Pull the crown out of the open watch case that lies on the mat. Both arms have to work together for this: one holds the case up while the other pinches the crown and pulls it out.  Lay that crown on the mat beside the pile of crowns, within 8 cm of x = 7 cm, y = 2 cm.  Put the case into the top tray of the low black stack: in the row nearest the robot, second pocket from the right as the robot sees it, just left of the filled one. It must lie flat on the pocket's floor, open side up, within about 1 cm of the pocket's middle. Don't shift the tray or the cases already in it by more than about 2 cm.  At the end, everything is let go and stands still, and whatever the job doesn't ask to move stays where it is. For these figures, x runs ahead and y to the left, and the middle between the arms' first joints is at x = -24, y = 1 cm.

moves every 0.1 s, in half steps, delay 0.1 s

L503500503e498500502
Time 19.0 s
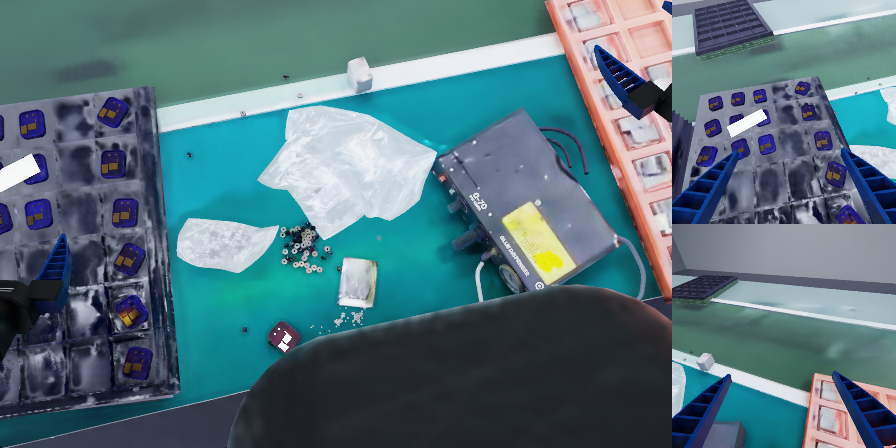C577 R589664348447529580584502555102e614636226 L412668287504559581600499496102e440656181

L514498511500504500500e495500505
L528496522500508498500e488502510
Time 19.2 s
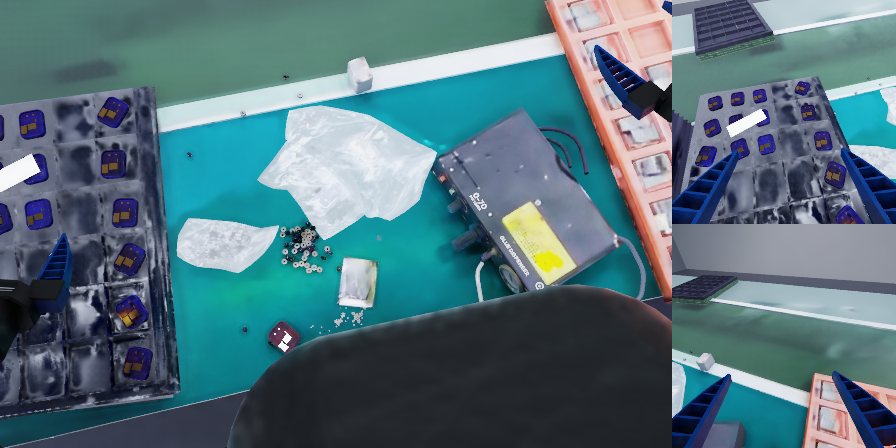C577 R589664348447529580584502555102e614636226 L412668287504559581600499496102e440656182

L544496534500510498500e482502517
L559496541500514498500e477502520
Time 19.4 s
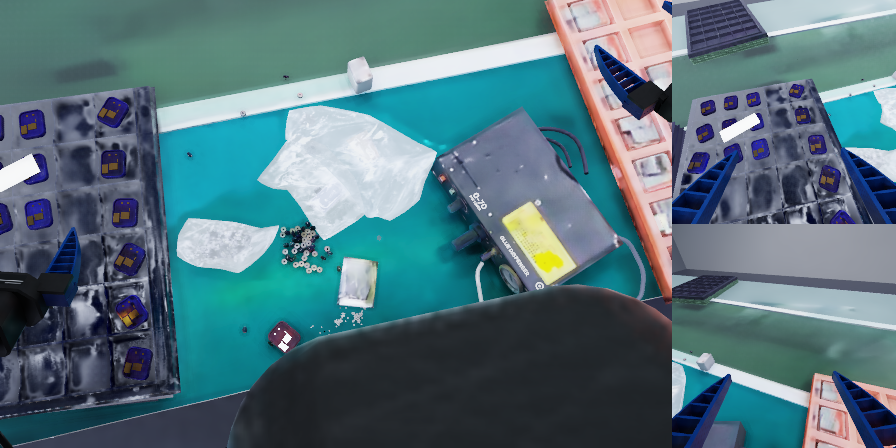C577 R589664348447529580584502555102e614636226 L416668289507559580600498493102e439657183

L574494547501518496500e472500525
L584494547501520496500e467500530
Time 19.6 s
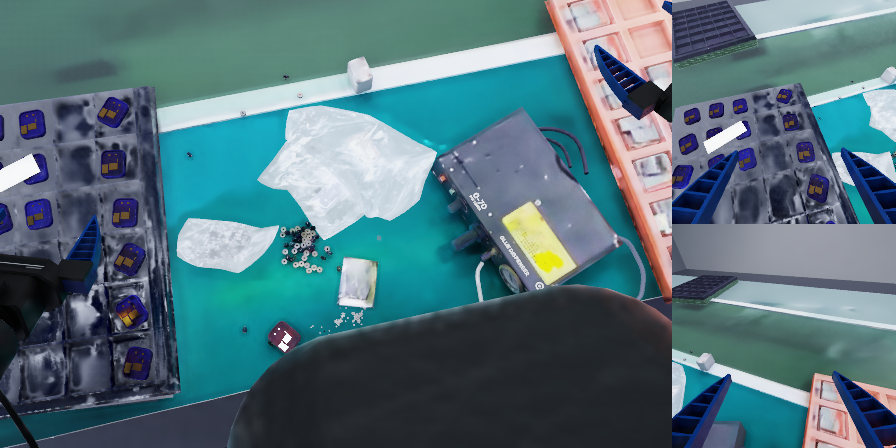C577 R589664348447529580584502555102e614636226 L422668294512559580599496488102e436657185

L595496543498522498500e464498533
L604500539496524499500e461496537
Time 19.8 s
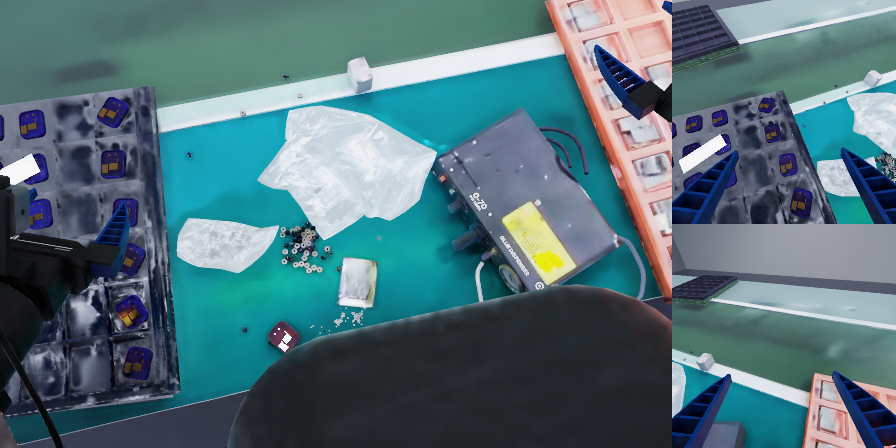C577 R589664348447529580584502555102e614636226 L431668298518559579598495481102e433657188

L612502530496526501500e461494541
L616508521496526501500e461492539
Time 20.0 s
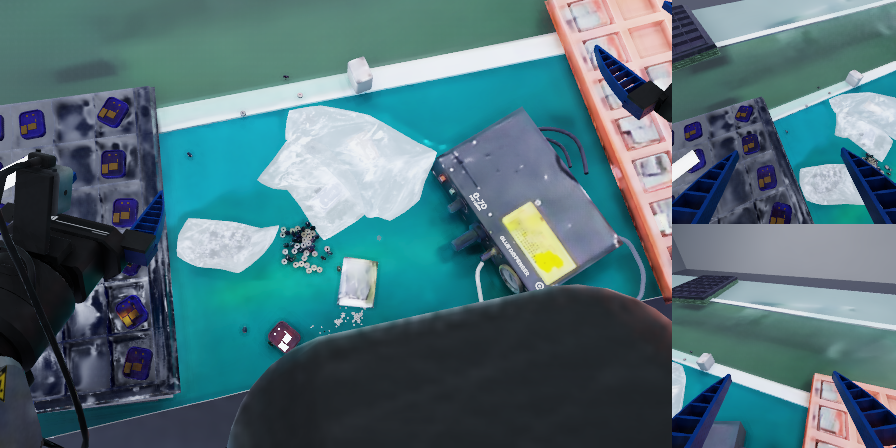C577 R589664348447529580584502555102e614636226 L442668302525560576596494474102e429656192

L617514509495526503500e461488539
L614520494493526505500e459486540
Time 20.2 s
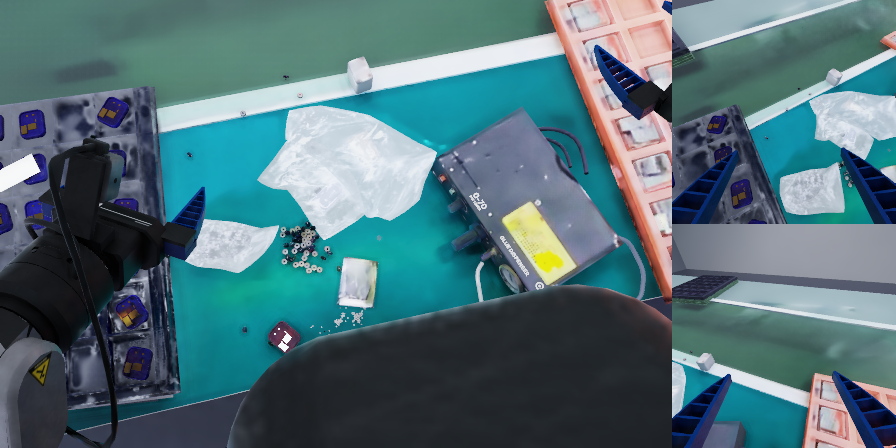C577 R589664348447529580584502555102e614636226 L454669304531562572594493466102e425655196

L609526481490524506500e458482542
L601534471490524508500e458480542
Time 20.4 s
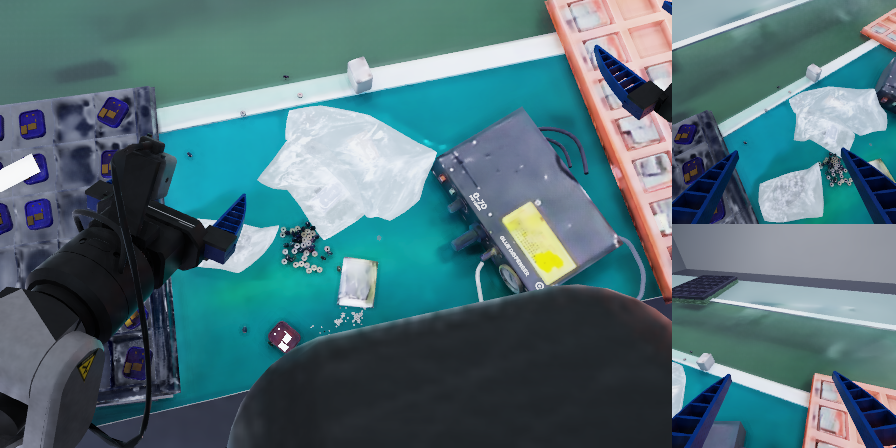C577 R589664348447529580584502555102e614636226 L465672302536565567591493458102e421654200

L589542458490524510500e461476539
L575550449489522512500e462474535
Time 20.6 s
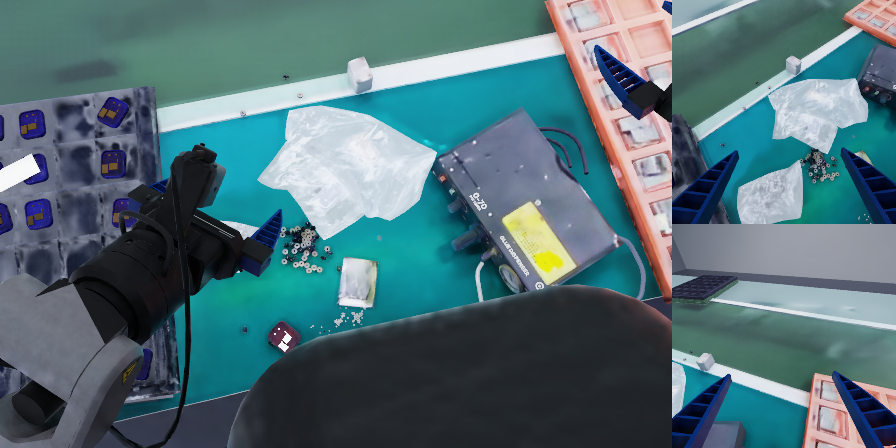C577 R589664348447529580584502555102e614636226 L475676299539568562587494451102e417651204

L560554441489520512500e462472533
L545556434487518512500e463470531
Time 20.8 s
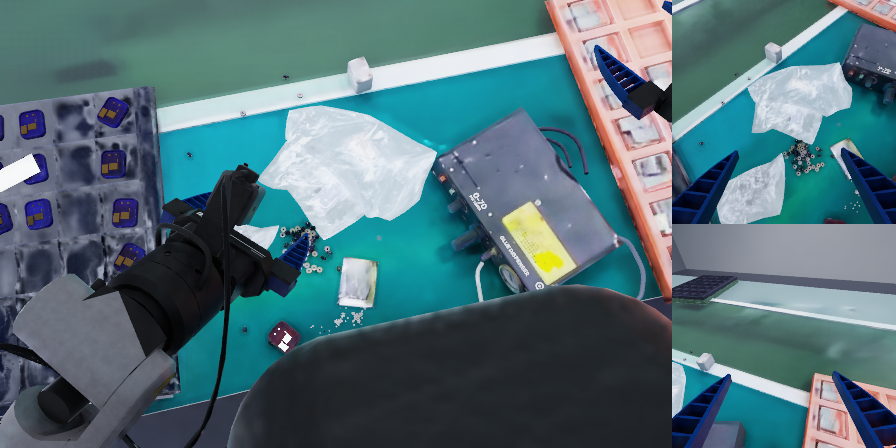C577 R589664348447529580584502555102e614636226 L482681293540572556584495446102e413649208

L527558430487516514500e465468529
L515558430489514514500e467468528
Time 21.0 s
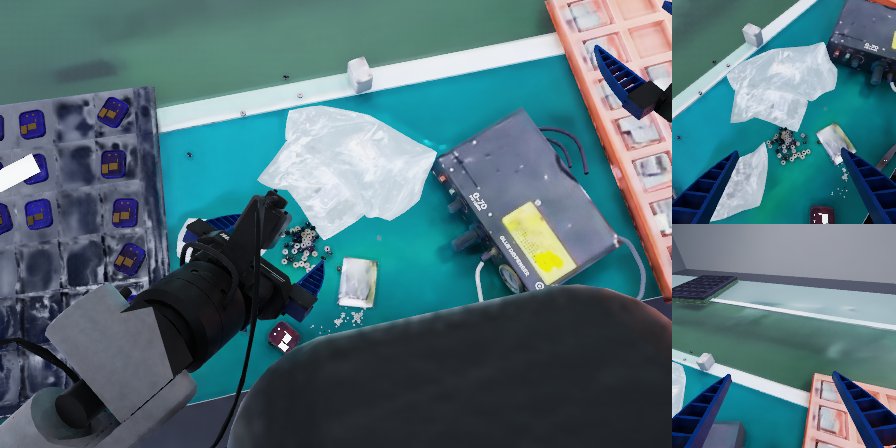C577 R589664348447529580584502555102e614636226 L486687286540577550581496441102e409646210

L503556431489510514500e470468524
L492552433489508514500e473468521
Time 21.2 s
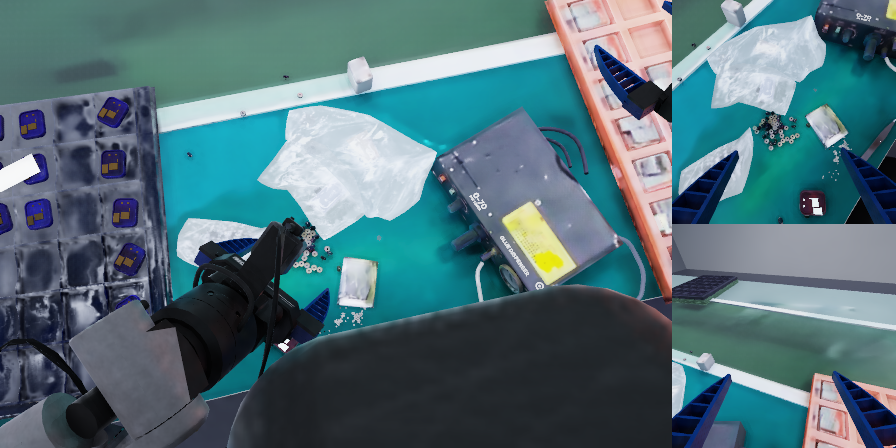C577 R589664348447529580584502555102e614636226 L487693279538581545579497439102e406642213

L485548437489508514500e476470517
L478542442489506512500e477470513
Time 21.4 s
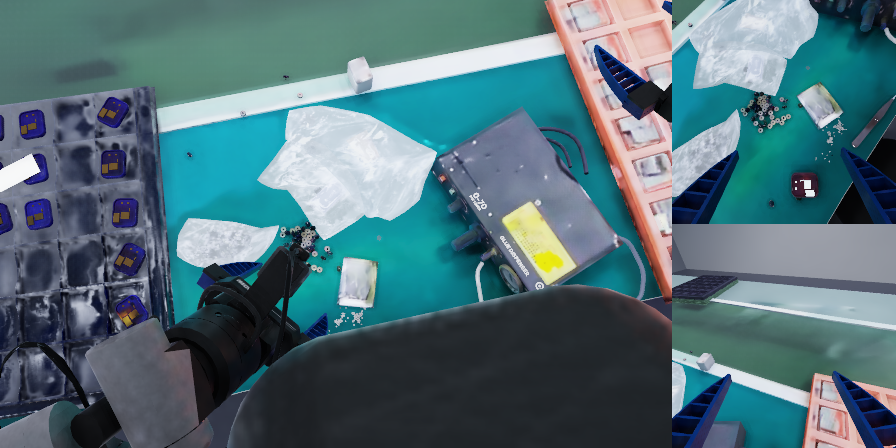C577 R589664348447529580584502555102e614636226 L486699272535584540578498437102e403639215

L476536450492504510500e479472510
L477528456494504509500e484476509
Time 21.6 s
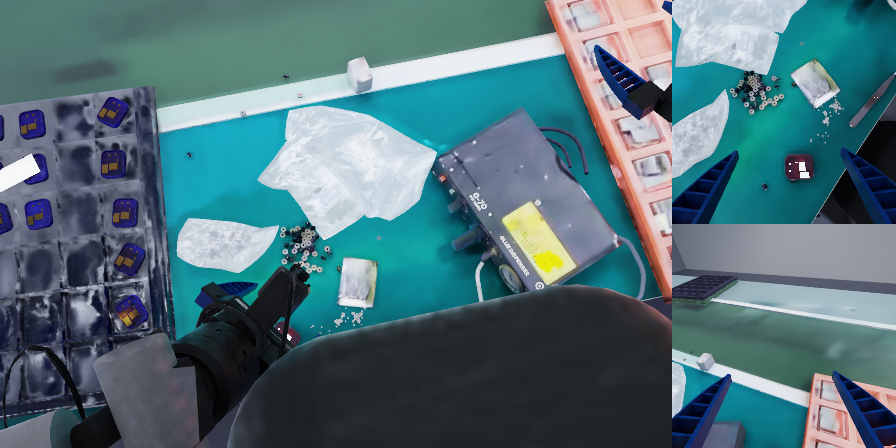C577 R589664348447529580584502555102e614636226 L483703267532587537577498436102e401637216

L479522465494502507500e486480507
L483516476497502505500e491486504
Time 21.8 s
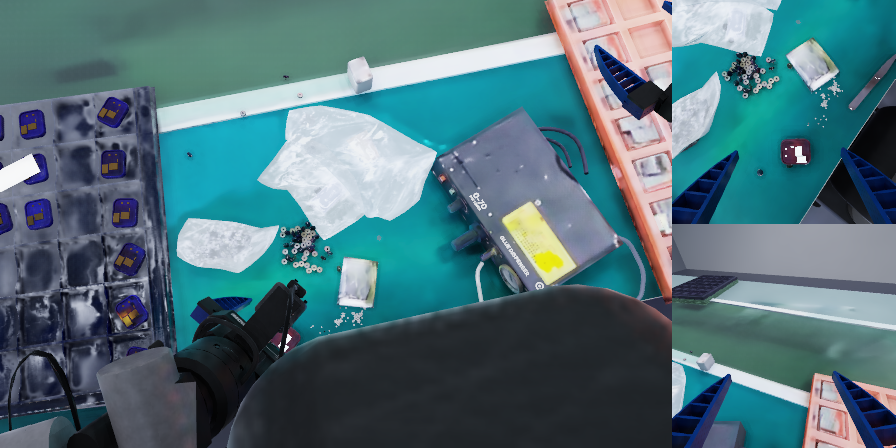C577 R589664348447529580584502555102e614636226 L481706262530589534576499435102e400634217

L490508488e495492503
L497502497e498496502
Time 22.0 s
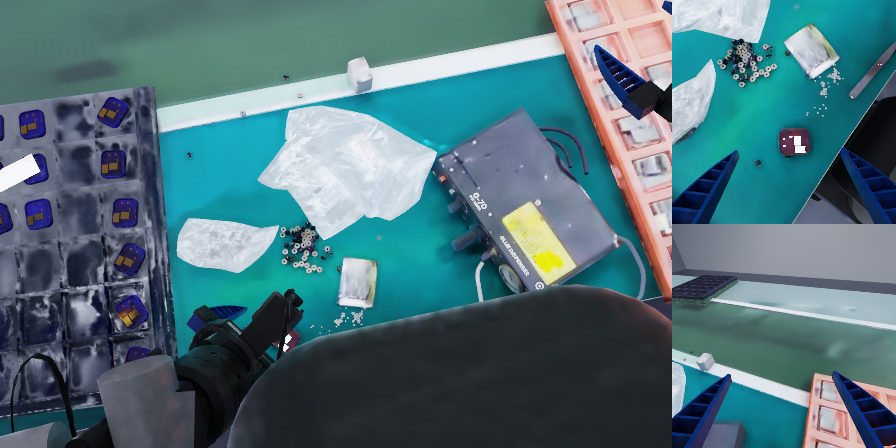C577 R589664348447529580584502555102e614636226 L480707260529590533576500435102e399633217

hold
hold
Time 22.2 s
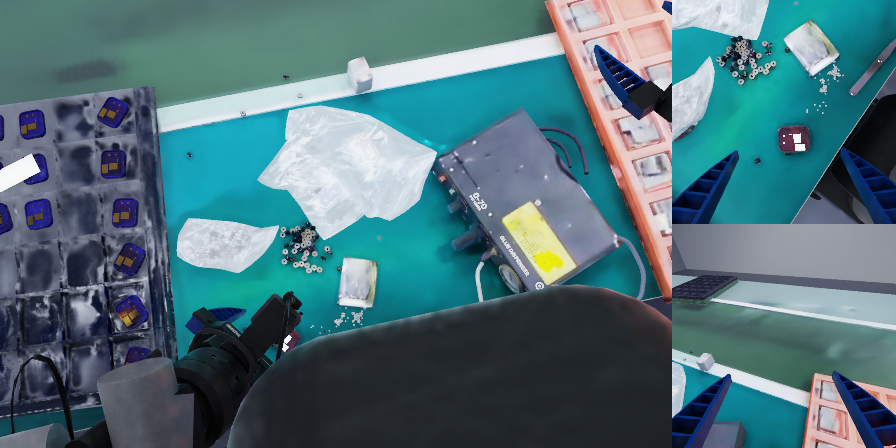C577 R589664348447529580584502555102e614636226 L479708260529590533576500435102e399633217

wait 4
L504504501490500508460
L509506504480500518460
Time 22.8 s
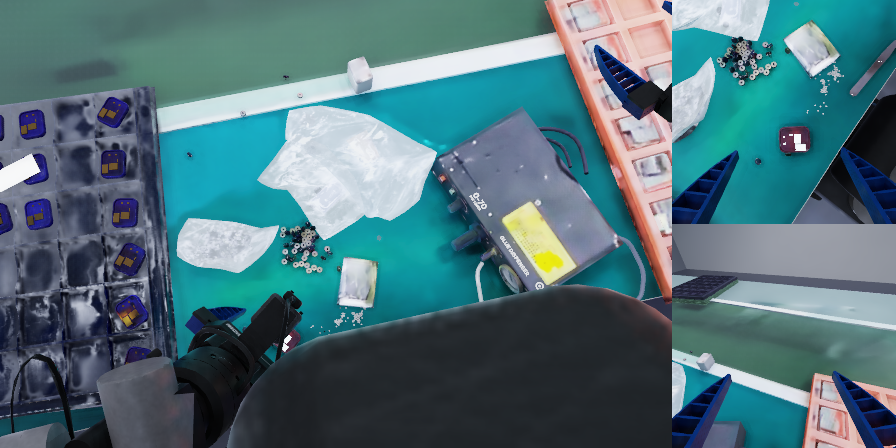C577 R589664348447529580584502555102e614636226 L479708259527591532576500435095e400634219

L515506514480502518467
L515508514482502517485
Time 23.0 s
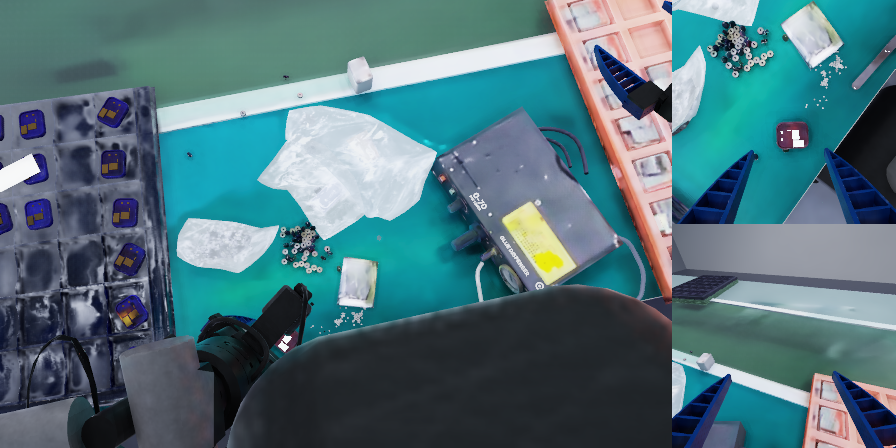C577 R589664348447529580584502555102e614636226 L480709259521595524576499435065e404636225

L509506508487500512495e530494568
L509506506490500510500e524482569
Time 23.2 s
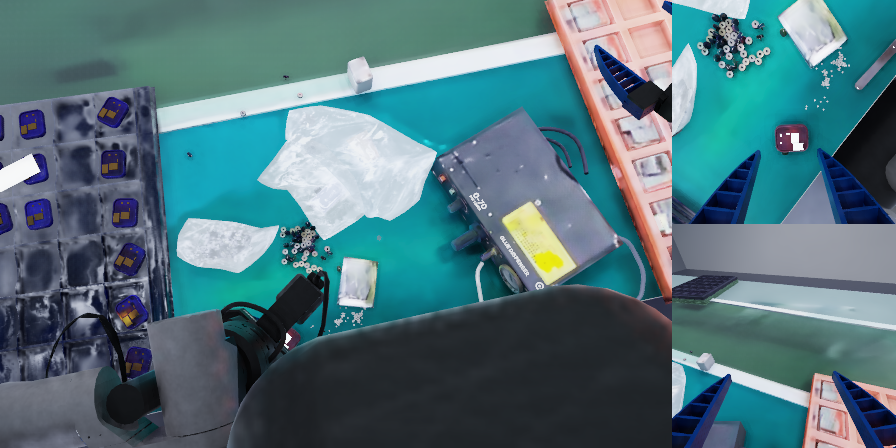C577 R589664348447529580584502555102e614636226 L481710260516597517576499435056e408638232

L503512505487502514500
L507510506487502512500
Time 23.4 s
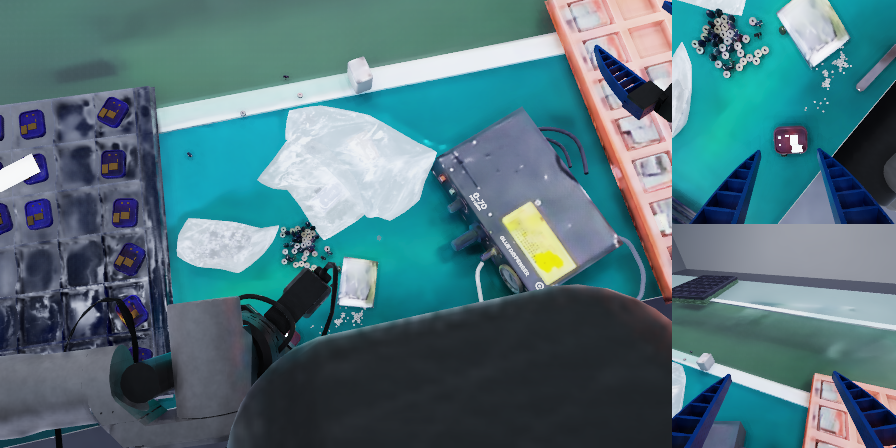C577 R589664348447529580584502555102e614636226 L481711260512598513576499435056e411637239

L505506505492502507500e521482545
L503506505494500507500e518474549
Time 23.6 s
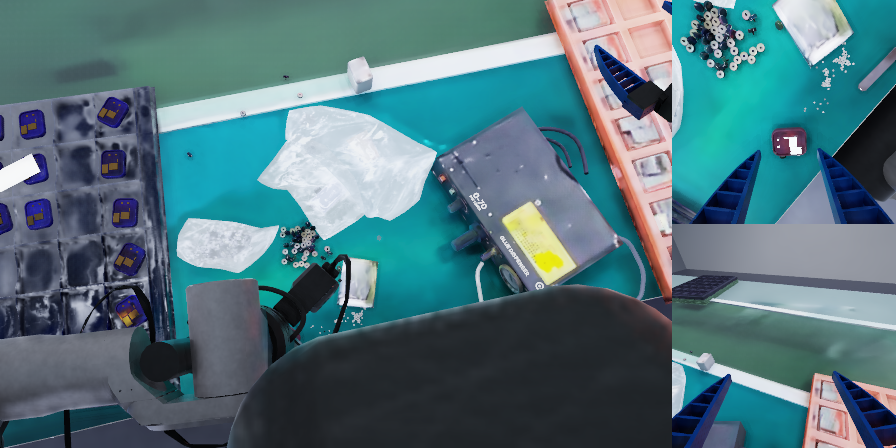C577 R589664348447529580584502555102e614636226 L482712261509599509576499434056e414636243

L497510503492502510500
L502510500490502510500
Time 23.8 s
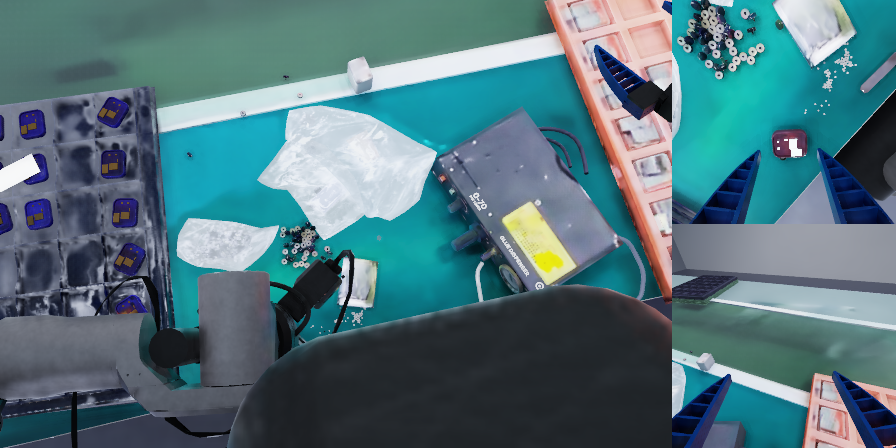C577 R589664348447529580584502555102e614636226 L482712261506600506575500434056e415634248

L502510500490500508500
L503508503492500507500e522472542
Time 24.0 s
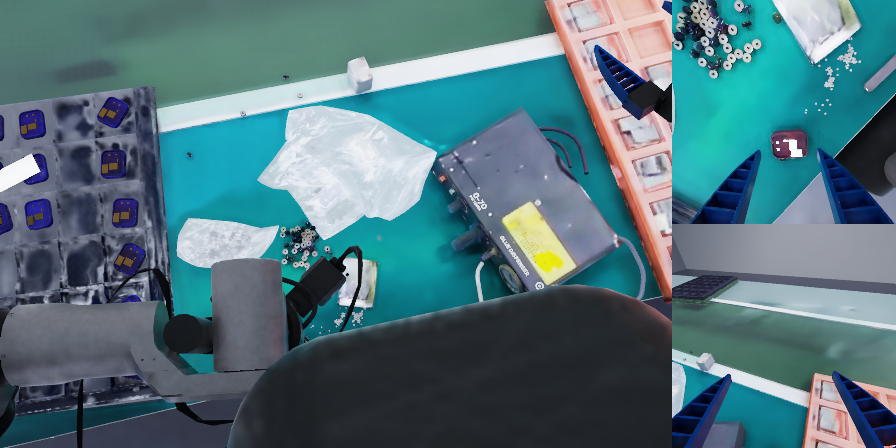C577 R589664348447529580584502555102e614636226 L482713261502600502575500434056e418633250

L502506502e515462542
L497506505
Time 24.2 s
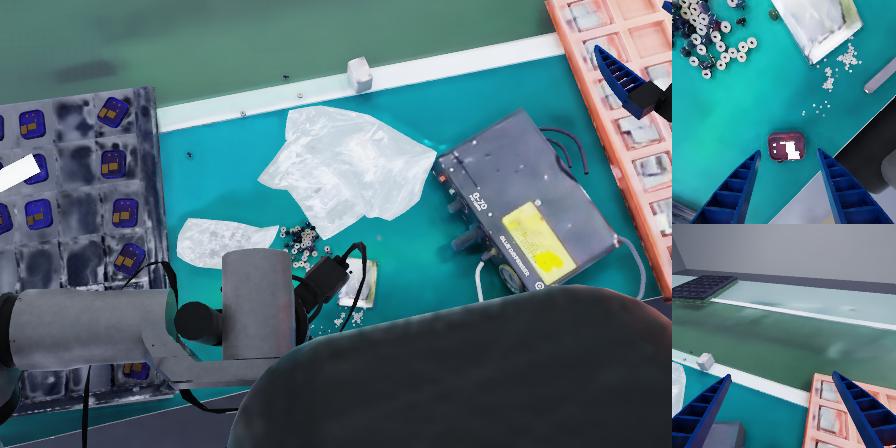C577 R589664348447529580584502555102e614636226 L483714261501600500576499435056e420631254

L498510500
L500512500e507484516
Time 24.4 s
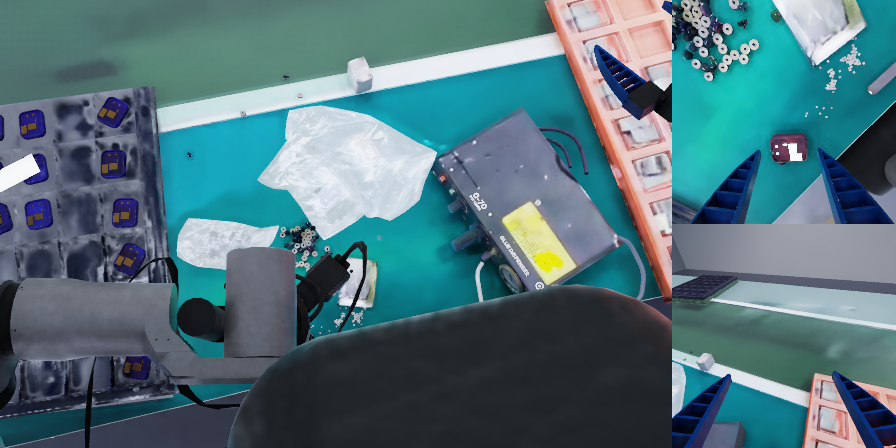C577 R589664348447529580584502555102e614636226 L482715261500600500575500434056e420629256

L500512498e508480520
L498510502
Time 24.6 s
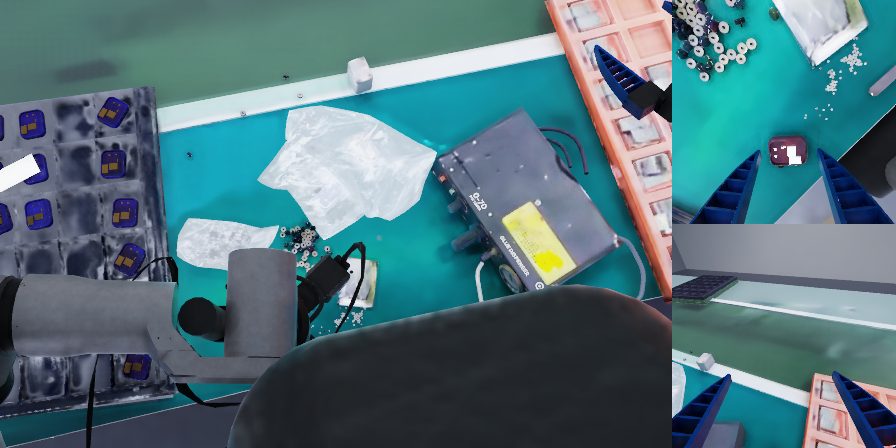C577 R589664348447529580584502555102e614636226 L483716261501600500575499434056e421628257

L500508500
L500504498
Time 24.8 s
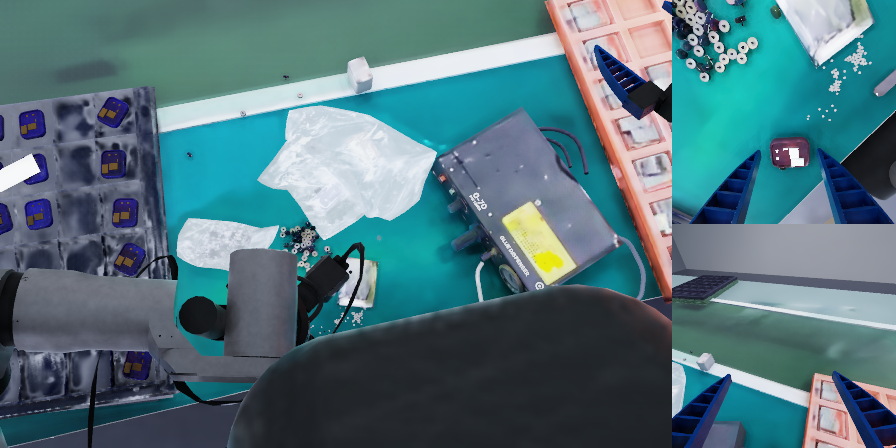C577 R589664348447529580584502555102e614636226 L482717261500600500575500434056e421627258

Le503494507
Le503492507
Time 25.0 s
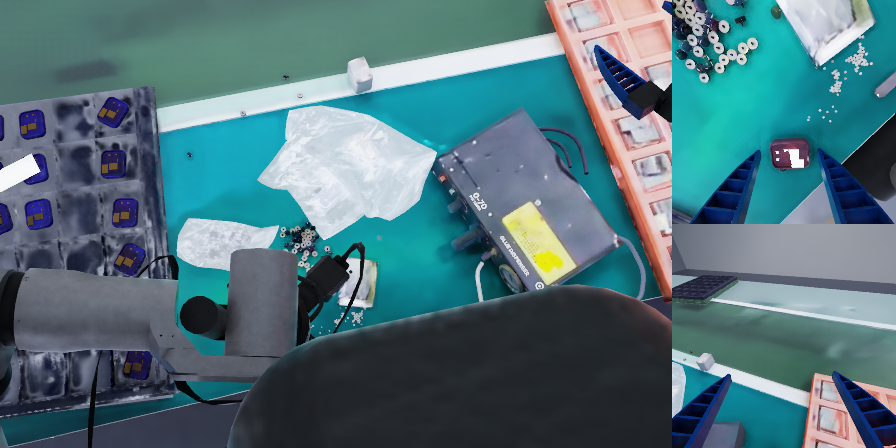C577 R589664348447529580584502555102e614636226 L482717261500600500575500434056e421627258

hold
hold
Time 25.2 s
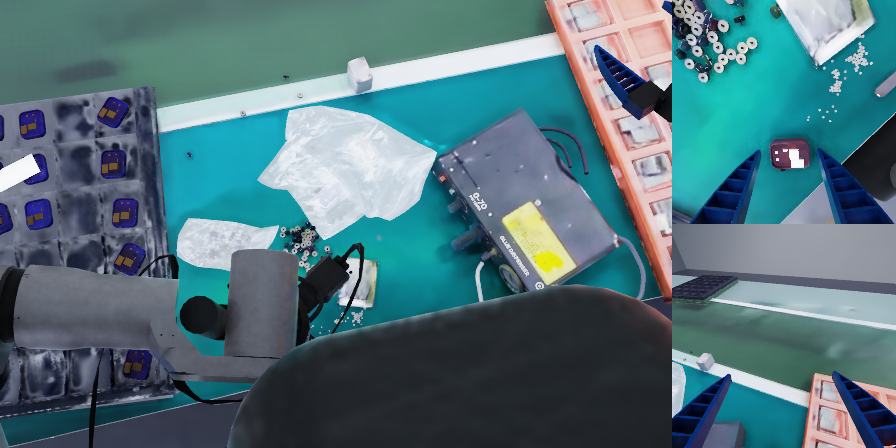C577 R589664348447529580584502555102e614636226 L482717261500600500575500434056e422626259

hold
L502504498
L502506498
L502508498
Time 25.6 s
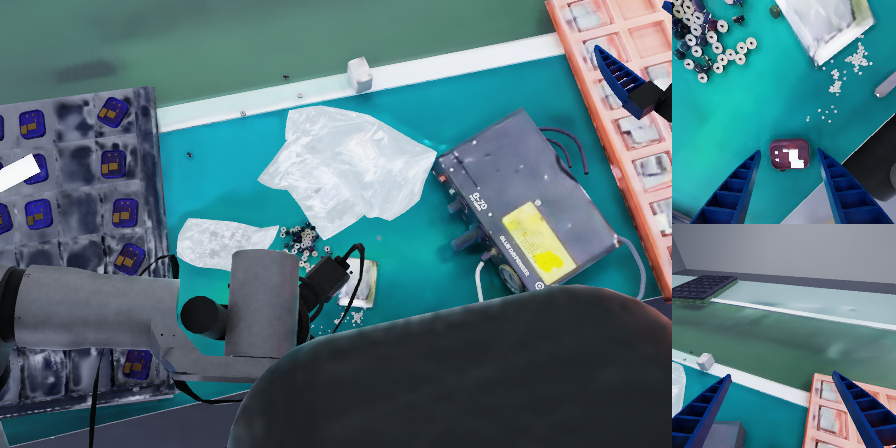C577 R589664348447529580584502555102e614636226 L482717261500600500575500434056e422626259

L500508498
L500508498
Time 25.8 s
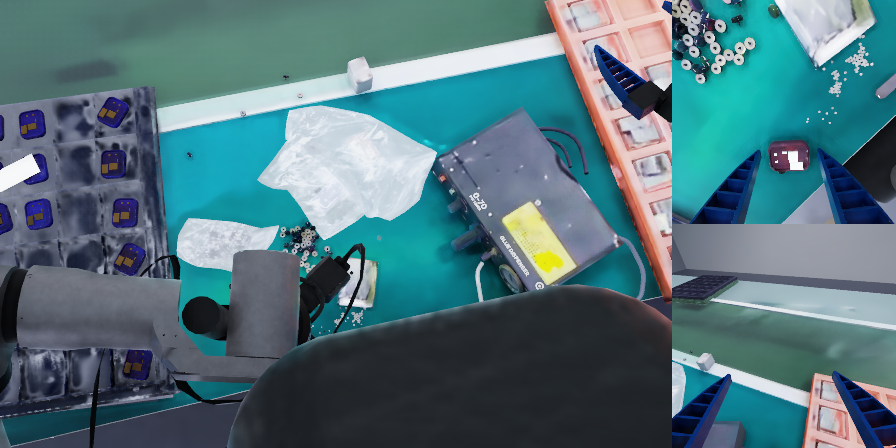C577 R589664348447529580584502555102e614636226 L483718261500600500575500434056e422627259

L500510500e507494508
L502506500500498500460e506492510
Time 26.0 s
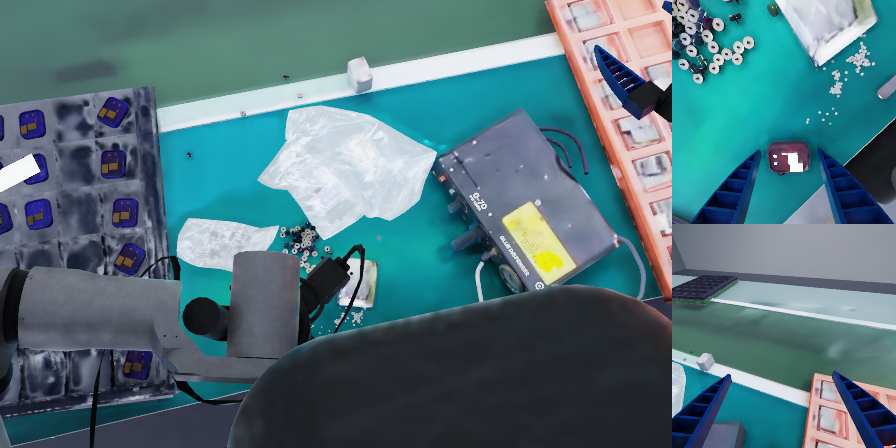C577 R589664348447529580584502555102e614636226 L483719261500600500575500434056e422627259

L500502502500498500460
L500500500500500500460
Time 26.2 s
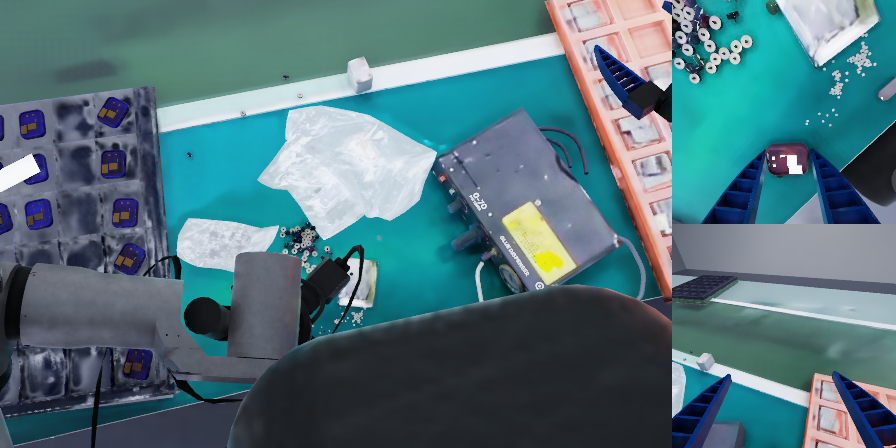C577 R589664348447529580584502555102e614636226 L483719261500600500576499435041e423626259

L498500502500500500462
L498500502500500500462
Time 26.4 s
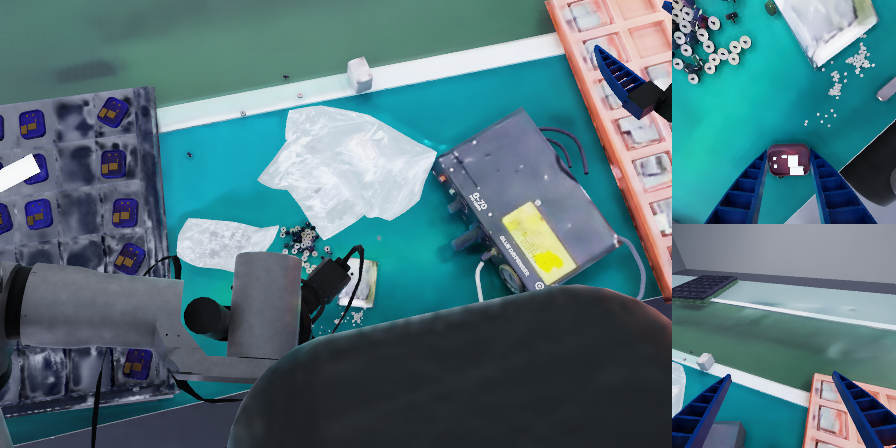C577 R589664348447529580584502555102e614636226 L483719261501600499576499435039e423626259

L498500502500500500462
L498488502
L500476502
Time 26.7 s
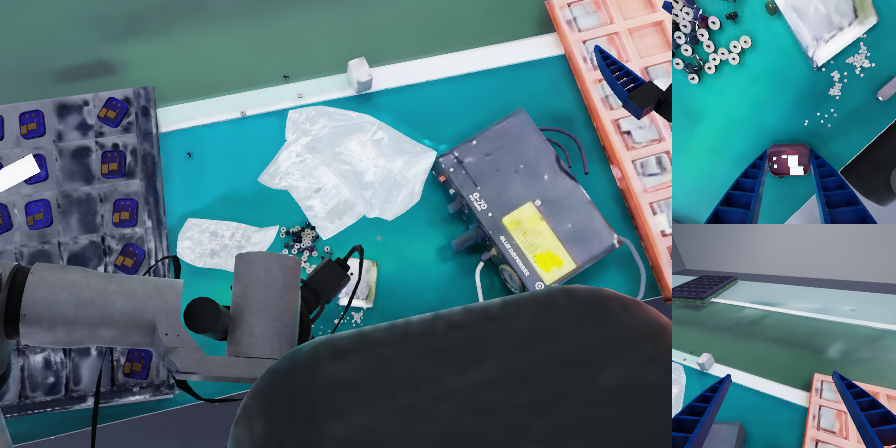C577 R589664348447529580584502555102e614636226 L483719261501600499576499435039e423626259

L501482504
L503480507503514495490
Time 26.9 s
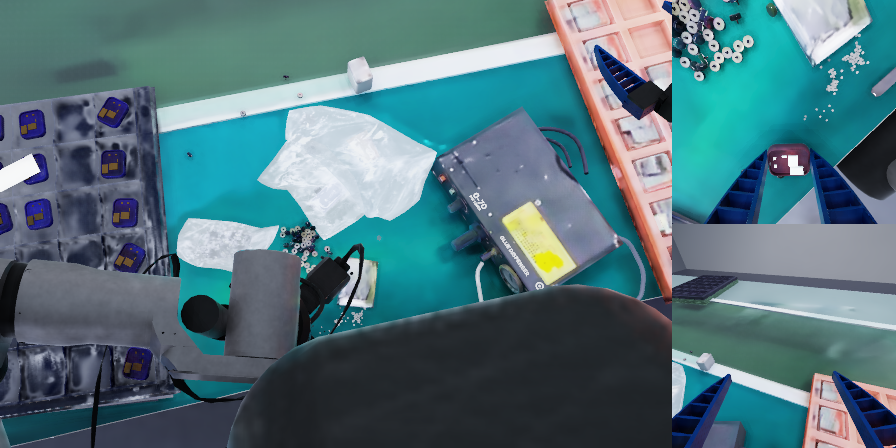C577 R589664348447529580584502555102e614636226 L483717261500600499576499435039e422625260

L501474506504528489490
L501482504504520493490
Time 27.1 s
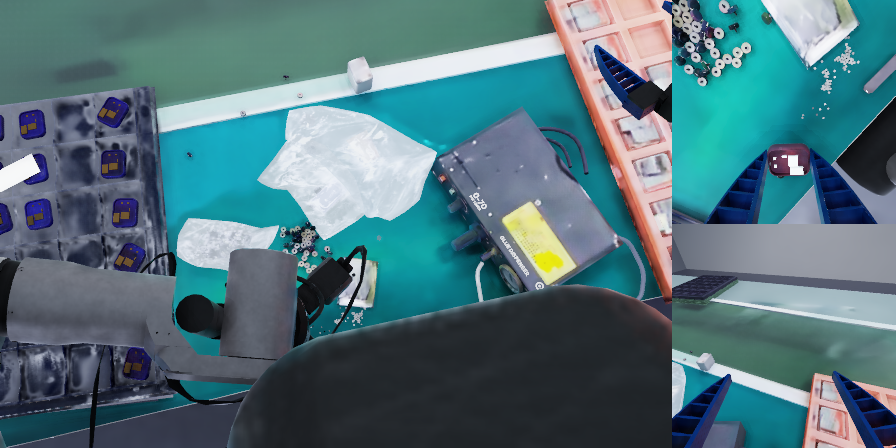C577 R589664348447529580584502555102e614636226 L483714261503600500570498429039e421623260

L499482506504520493490e486466507
L503476507504530489490e480458506
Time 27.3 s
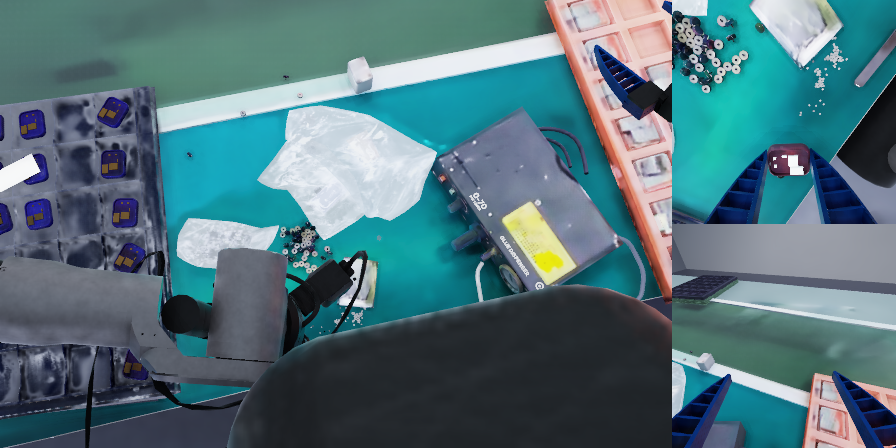C577 R589664348447529580584502555102e614636226 L483713261506600501565496424039e419620260

L498482510504520493490
L501482506504520493490
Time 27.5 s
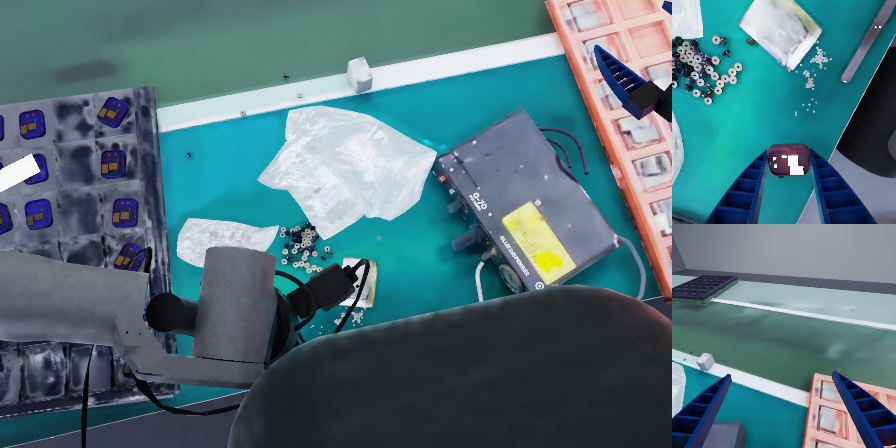C577 R589664348447529580584502555102e614636226 L484710262510599502557496418039e417616261

L505476507506530489490
L500482508506520493490
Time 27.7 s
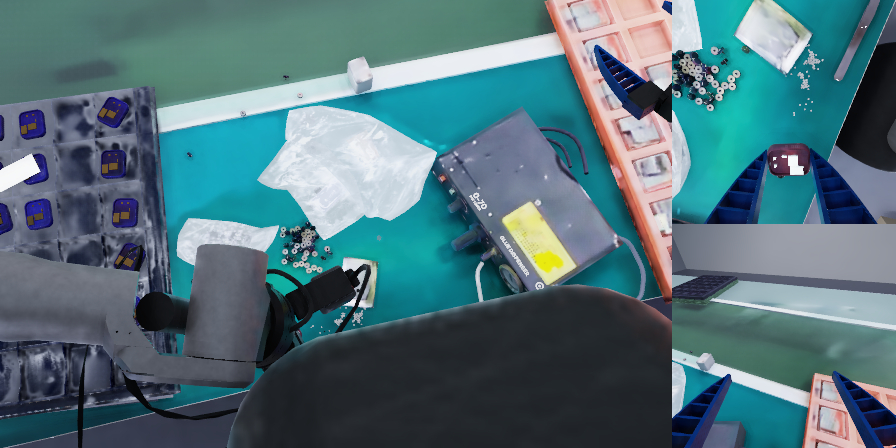C577 R589664348447529580584502555102e614636226 L484708263514599502549495413039e415614260

L500484508506518493490
L504478511508528490490
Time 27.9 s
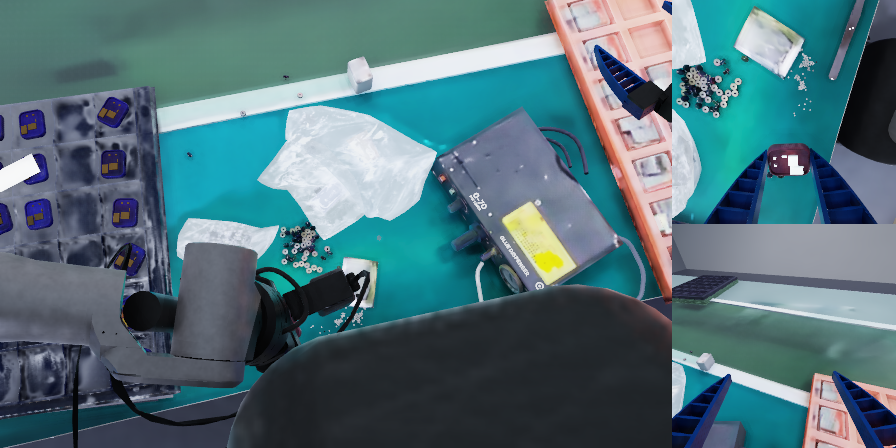C577 R589664348447529580584502555102e614636226 L484707264517599503542496409039e413612260

L502482511506520491490
L502482511506520493490
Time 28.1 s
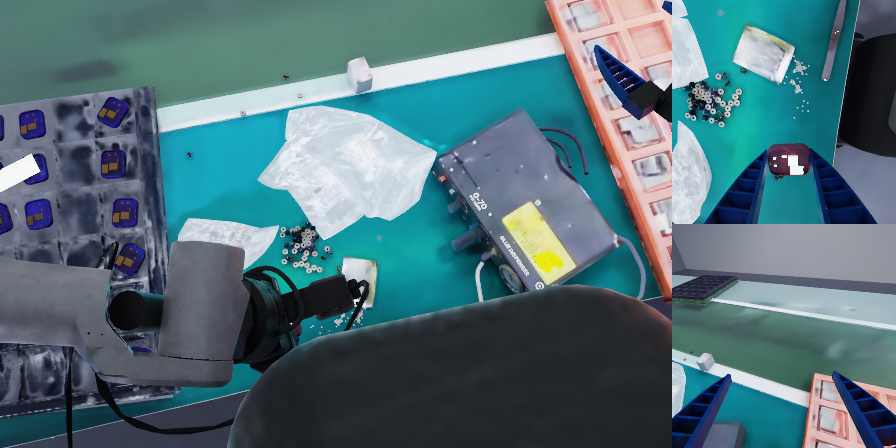C577 R589664348447529580584502555102e614636226 L485704265521598504533497406039e411609259

L504478511508526491490
L502482511508520491490
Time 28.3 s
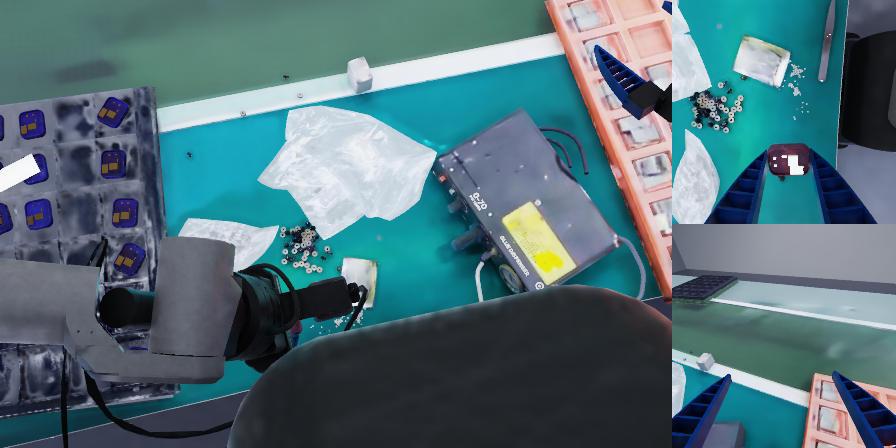C577 R589664348447529580584502555102e614636226 L485703266524597504524498403039e410607258

L501484513508520491490
L505480515510526492490
